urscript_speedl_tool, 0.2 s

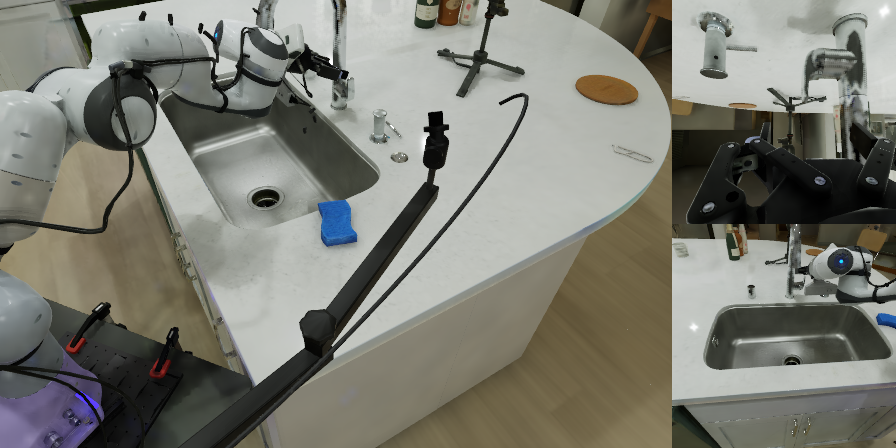R 5 554 1152, 76 44 47, -52 0 85, 88. Camera 1522, 0 70 71, 100 0 0

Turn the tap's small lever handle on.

speedl(in_tool([0.000, 0.000, 0.000, 0.00, 0.00, 0.00]), a=5)
rq_move(0)
